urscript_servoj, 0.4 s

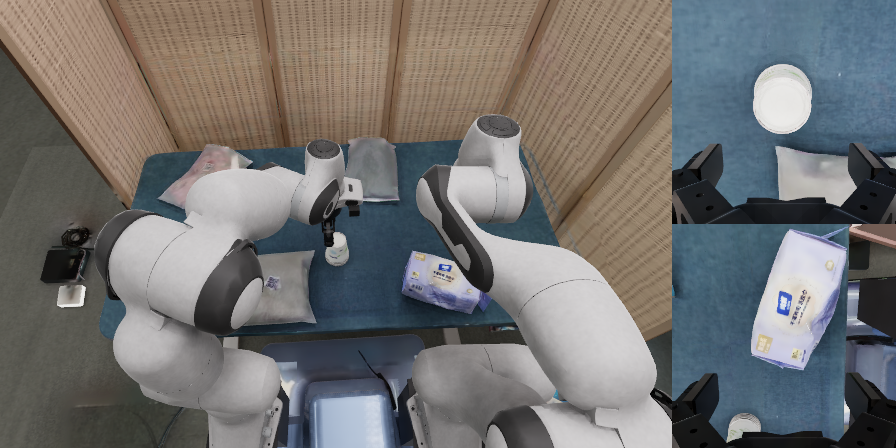R joints 1 -41 0 -152 0 112 46, 335 -247 315, 2 1 -100, -100 1 -2, 85. L joints -8 -2 -19 -141 -1 140 17, 425 40 163, 1 -1 -100, -100 -5 -1, 85. Camera -165 14 1121, 54 0 -84, 0 -100 -1
servoj([0.0125, -0.7163, -0.0084, -2.6610, 0.0052, 1.9631, 0.7944]) # right
rq_move(0) # right
servoj([-0.1311, -0.0306, -0.3314, -2.4691, -0.0245, 2.4475, 0.2957]) # left
rq_move(0) # left

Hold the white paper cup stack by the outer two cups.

servoj([-0.1440, 0.0552, -0.3410, -2.4158, 0.0269, 2.4692, 0.2308]) # left
